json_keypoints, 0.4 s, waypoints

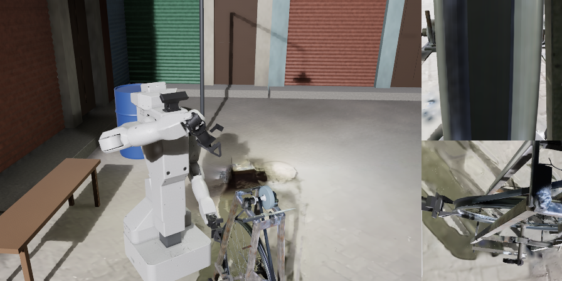R 636 -48 1163, 4 56 -83, 100 -7 0, 89. L 495 121 497, 97 -21 -8, -21 -98 0, 40. Base. Head 0 41. Camera 2044 -984 1840, -79 51 -34, 54 84 0
{"right": {"points": [631.6, -114.5, 1262.3, 581.6, -43.8, 1162.8, 690.7, -51.6, 1162.6]}, "left": {"points": [378.2, 146.1, 507.0, 488.9, 91.8, 497.1, 501.4, 150.7, 497.3]}, "base": [0.0, 0.0, 0.000], "head": [0.000, 0.714]}

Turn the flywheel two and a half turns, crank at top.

{"right": {"points": [631.8, -114.4, 1262.4, 581.3, -43.9, 1162.9, 691.1, -51.4, 1162.7]}, "left": {"points": [395.2, 144.2, 591.0, 500.5, 93.8, 552.4, 511.9, 146.0, 552.4]}}
